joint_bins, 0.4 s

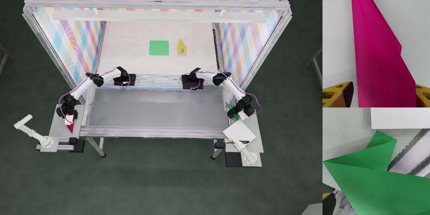R joints -138 147 134 -82 -4 5, -341 -632 34, 10 2 -99, -60 80 -5, 93. L joints 140 153 144 -64 10 -48, -424 700 50, -13 32 -94, -8 94 33, 55. Camera -1155 -36 1700, 45 0 -89, 2 -100 0

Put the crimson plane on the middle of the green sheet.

128 128 128 128 127 128 255 129 122 120 126 123 128 152
